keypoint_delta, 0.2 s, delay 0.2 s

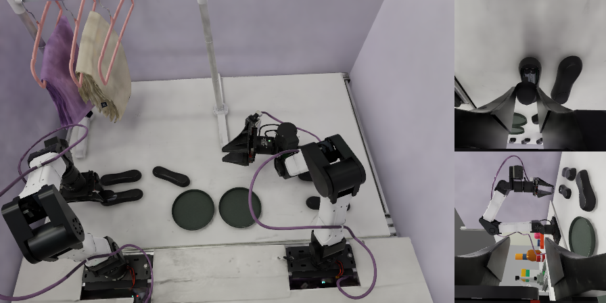R -11 797 459, -100 -1 8, -1 100 1, 55. L -426 901 365, -5 100 -3, -16 2 99, 33. Camera 967, -1 86 50, 100 1 0

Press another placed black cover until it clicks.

R500500500500496500500505500 L500524499497499497498503518
